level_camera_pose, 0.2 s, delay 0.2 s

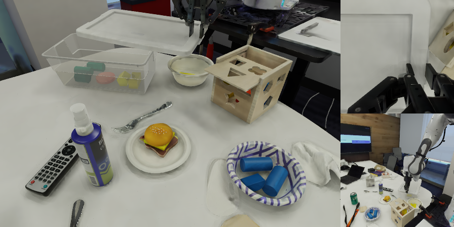R 68 206 575, 0 100 4, 93 1 -36, 24. Camera 405, 0 65 76, 100 0 0
R517552394500600504593501464024

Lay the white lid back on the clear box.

R500555401498600501596502473000
